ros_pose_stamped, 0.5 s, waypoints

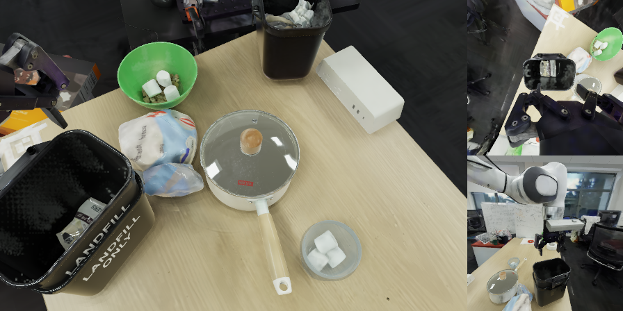R 633 -382 304, 0 0 -100, -64 77 0, 89. Camera 848 -225 632, -43 12 -89, 27 96 0
pose: {position: {x: 0.6325, y: -0.3818, z: 0.3042}, orientation: {x: 0.342, y: -0.940, z: 0.001, w: 0.003}}
gripper: {position: 0.0887}

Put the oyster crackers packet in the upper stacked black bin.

finished: true
